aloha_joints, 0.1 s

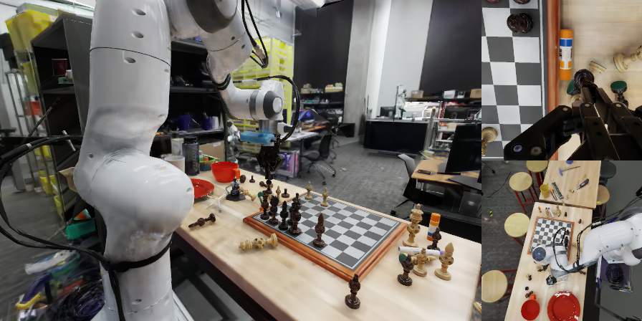R joints 10 8 9 -120 -1 128 19, 539 177 118, -1 0 -100, 0 100 0, 9. Camera -97 -389 391, 64 73 -24, 75 -66 0
[0.169, 0.140, 0.151, -2.091, -0.013, 2.238, 0.330, 0.10]

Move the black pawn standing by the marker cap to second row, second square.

[0.158, 0.107, 0.149, -2.107, -0.006, 2.226, 0.314, 0.01]
